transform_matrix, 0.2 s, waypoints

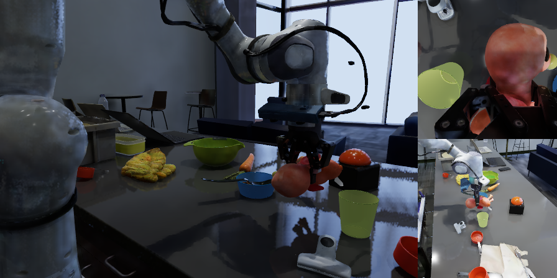R 513 -179 106, -1 -1 -100, 11 99 -1, 43. Camera -112 -449 336, 73 66 -20, 67 -74 -2
matrix: -0.994 0.113 -0.014 0.513 0.113 0.994 -0.013 -0.179 0.012 -0.014 -1.000 0.106; gripper: 0.043

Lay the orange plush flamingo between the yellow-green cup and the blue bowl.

matrix: -0.993 0.119 -0.002 0.497 0.119 0.993 0.003 -0.166 0.003 0.002 -1.000 0.073; gripper: 0.005
